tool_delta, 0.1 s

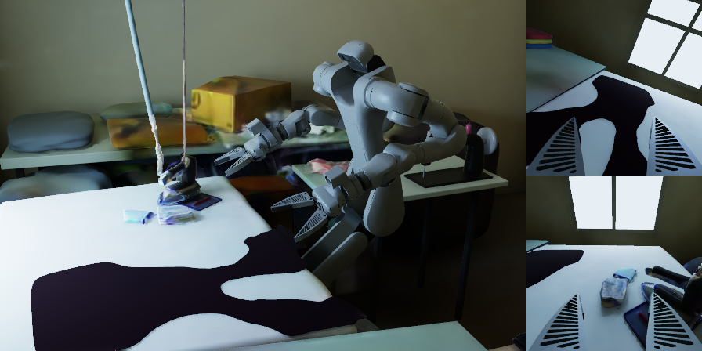R -147 650 1869, -84 40 -36, -39 0 92, 113. L 63 645 1384, -87 35 -36, -47 -31 83, 119. Base. Camera 820, 0 34 94, 100 0 0

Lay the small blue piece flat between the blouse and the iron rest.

R506503520505492497499 L500500500500500500501 B500500500
